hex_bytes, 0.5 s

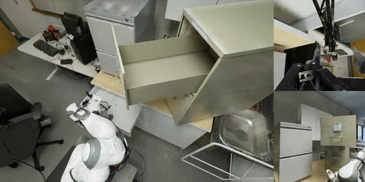R -402 1001 613, -39 57 73, -89 -1 -46, 57. Camera 1116, 0 82 57, 100 0 0

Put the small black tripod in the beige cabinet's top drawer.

7FD800A3F81283A809486
